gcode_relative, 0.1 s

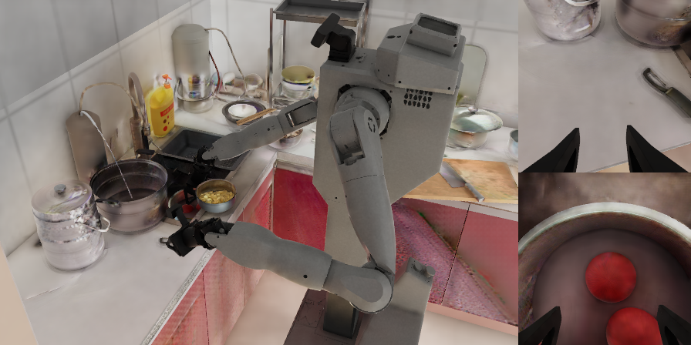R 691 -44 106, 32 17 -93, 22 -97 -11, 77. L 446 476 373, 79 -20 -58, -25 -97 -1, 37. Camera -241 1476 1434, 31 -76 -56, -93 -38 0

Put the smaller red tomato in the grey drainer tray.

T1 G91 G1 X1.8 Y-2.8 Z-1.5 A-0.1 B0.0 C-0.4 S77.7
T2 G91 G1 X0.0 Y0.0 Z0.0 A0.0 B0.0 C0.0 S38.0
